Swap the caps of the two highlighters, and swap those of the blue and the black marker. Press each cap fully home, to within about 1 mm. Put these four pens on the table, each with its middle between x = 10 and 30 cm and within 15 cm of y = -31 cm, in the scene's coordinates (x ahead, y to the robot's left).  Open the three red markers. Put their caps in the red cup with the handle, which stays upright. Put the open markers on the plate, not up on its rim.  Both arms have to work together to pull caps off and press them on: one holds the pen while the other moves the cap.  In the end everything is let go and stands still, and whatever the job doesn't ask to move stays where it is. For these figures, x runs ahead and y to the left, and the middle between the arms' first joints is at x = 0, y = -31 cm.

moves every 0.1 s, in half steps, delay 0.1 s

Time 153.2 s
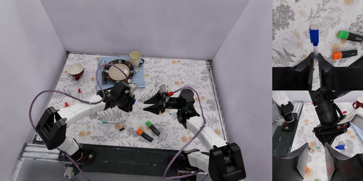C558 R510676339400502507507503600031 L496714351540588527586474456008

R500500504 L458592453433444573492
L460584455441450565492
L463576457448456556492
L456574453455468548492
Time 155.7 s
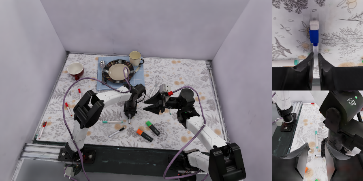C558 R511676340400502508508504600031 L492734347499600500600501490009

L500496500500500500516
L507492508
R499510516493510492517 L504468504502500498500
R500520530489520487517 L500442500500500500500
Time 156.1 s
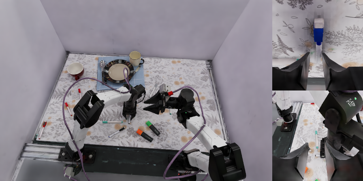C558 R511676340400502508508504600037 L490735345497600498599503490024

R503528566480542473512 L483404511502494498500
R507540592471560464500 L474370530507490489500
R508544606467568456500 L429382546511484487505
R508556608464570453500 L384406555511480487505
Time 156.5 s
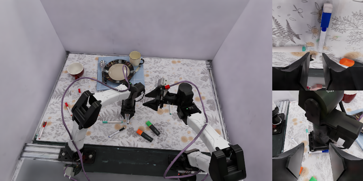C558 R511674351406514530531508595048 L486723345496600496600503493026

R506564604462568455500 L348448556510476493500
R503558596463564457500 L333480547504478498500
R502546582471554464500 L337496545504480500500
R499532570476546470500 L343498548506482498500
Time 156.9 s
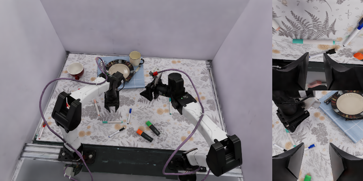C558 R510678368425539554562511578048 L457718352498600495599503512029

R500528548482532479500 L344496552510482495500
R496524532487522485500 L344496558512484495500
R497522514491514491500 L344498558514484497500
R494518506494508494500 L344500560514484499500
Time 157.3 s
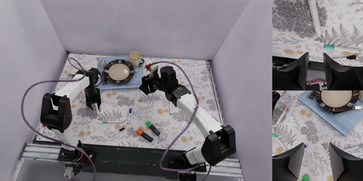C558 R510680373434547559570510570048 L434718356500600493597502525029

R492514501496504498500 L342504560514482499500
R490510501 L338508561512482501500
R488508501 L335514569512480501500
R488508501 L333518575512478503500
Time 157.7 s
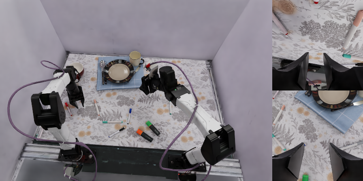C558 R510680373436548560572510569048 L407721361503600493591501542029

R488508501 L355526571514482505500
R492504503 L377532566517486507500
R496500502 L417532548515494507500
R498496502 L445526540513500507500
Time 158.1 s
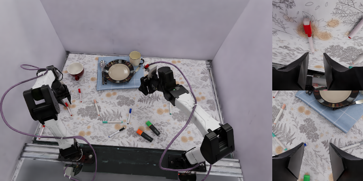C558 R509682373436550559572511569048 L391726365504600493586500551029

R498494502 L465514539513502507500
R498494502 L473504536513502507500
R498494502 L475500536513502507500
R498496502 L477498536513502507500
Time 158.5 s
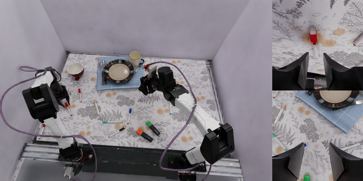C558 R509682373436549559572511569048 L390728365504600493587500550029

L477498534513502507500
L479498534513500507500
L480498530511500507500
L484498521508500505500
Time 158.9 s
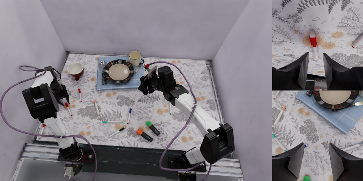C558 R509681374436548559572511569048 L389728369502600497587500549029

L489498511
L494500502
L498500498
hold
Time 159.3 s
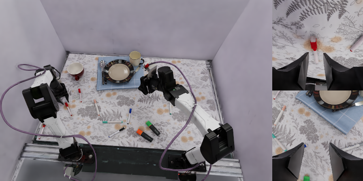C558 R509681374436548559572511569048 L388728370501600499587500549029

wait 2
L494522496498490498500
L488544497498480498500
L490550497498482498500
L498550494498486498500
L507534491498492498500
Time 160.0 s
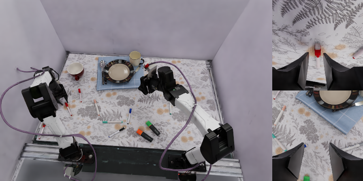C558 R509681374436548559572511569048 L385733371501600499584500554029

L512522493
L512514493
L511514491
L513512487496496498500
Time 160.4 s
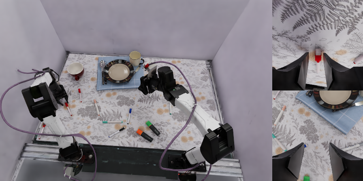C558 R509681374436548559572511569048 L384734371500600501584500554029

L513512487496496498500
L513510487496496498500
L508504493
L506502496
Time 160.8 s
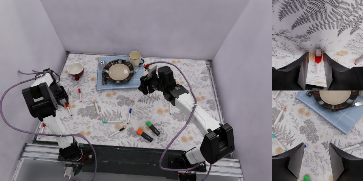C558 R509681374436548559572511569048 L385735370501600499583500556029

L506502496
L506502496
L504502496
L504502496
L504502496
L506502496
L504502496
L504502496
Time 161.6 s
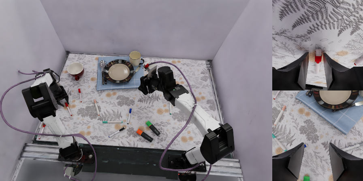C558 R509681374436548559572511569048 L385735370500600499582500557029

L502502496
L504502496
L504502496498502498471
L504502496498502498471
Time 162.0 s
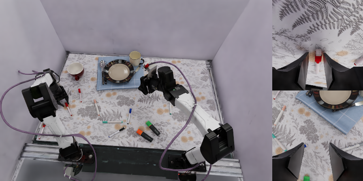C558 R509681374436548559572511569048 L386735370501600500582499557018

L500502494496502500482
L498502494496502500489
L498502494496502500489
L496502496496502500489
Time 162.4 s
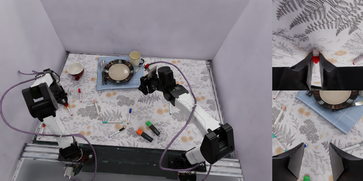C558 R509681374436548559572511569048 L386735370501600500582499557012

L501474490494502500490
L505448482490502499490
L538404505497494488490
L567364541510486479490
R481500508 L601348585524480474490
R461500517500504500500 L632352602528478470490
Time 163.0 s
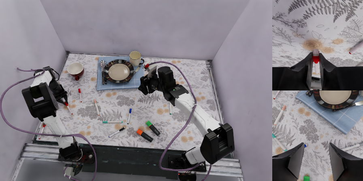C558 R509681373436548559572511569048 L391725373506600498579496561012

R416500532 L654368603527478466490
R382494551500506502500 L662380600525476464490
R358486563502508502500 L658394600523478464490
R356484563502508504500 L654402601521478464490
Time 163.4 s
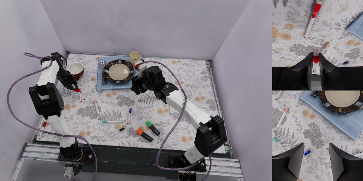C558 R492684377436551557570510571048 L413709388518598513573478565012

R360488561502510502500 L635420590518484467490
R366496554498510500500 L616432577516486471490
R368506552498508500500 L584444554512490477490
R367516548496506498500 L559452540511492483490
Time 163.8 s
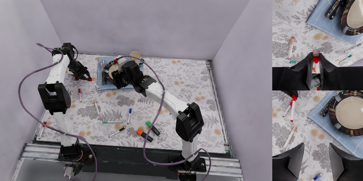C558 R467683385435549558570509571048 L431702400528594520566466567012

R387524541496506500500 L536460525509496487490
R404528535498506500500 L523466518507498489490
R449540518498506500500 L517470515507500491490
R477540512500506500500 L515470513508502493490
